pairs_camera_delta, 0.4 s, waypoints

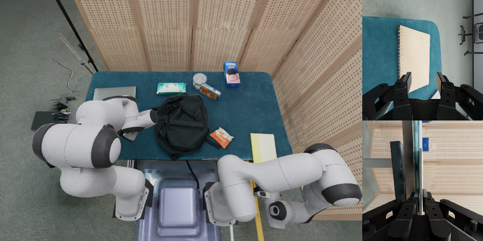R 513 270 1133, 4 -88 47, 0 -47 -88, 5. L -393 63 1102, -79 25 55, -60 -51 -62, 42. Camera 1134, -1 -46 -89

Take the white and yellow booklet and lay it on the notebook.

R: position x=+4 y=+0 z=+2 rotation rx=+0.2 ry=+0.3 rz=+1.5 grip=-5 | L: position x=+0 y=-1 z=+0 rotation rx=+0.0 ry=+0.1 rz=-0.2 grip=-1
